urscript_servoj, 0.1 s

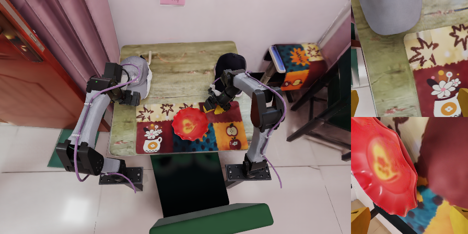R joints 11 113 82 -70 -36 -9, 300 -152 80, -26 55 -80, 21 -77 -60, 74. L joints -9 79 80 -69 0 0, 301 261 219, 38 -6 -92, -16 -99 0, 92. Camera -179 30 951, 46 1 -89, -2 -100 -2
servoj([0.1979, 1.9745, 1.4373, -1.2195, -0.6250, -0.1634]) # right
rq_move(53) # right
servoj([-0.1641, 1.3729, 1.3996, -1.1965, -0.0084, -0.0046]) # left
rq_move(2) # left

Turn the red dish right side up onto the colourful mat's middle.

servoj([0.1653, 1.9361, 1.5234, -1.3686, -0.5978, -0.2486]) # right
rq_move(52) # right
rq_move(1) # left
